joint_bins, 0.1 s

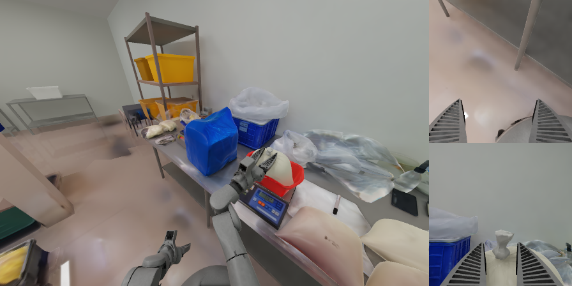R joints -63 23 -21 -99 -39 3 -63, 535 -239 285, 64 -73 24, -75 -66 0, 54. L joints 84 0 0 -113 0 48 0, 344 232 -226, 51 1 -86, 0 -100 -1, 119. Base. Camera 50 25 623, 86 1 -50, 1 -100 0

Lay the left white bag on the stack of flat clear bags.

128 128 128 128 128 128 128 78 128 128 128 128 128 128 128 253 128 128 128
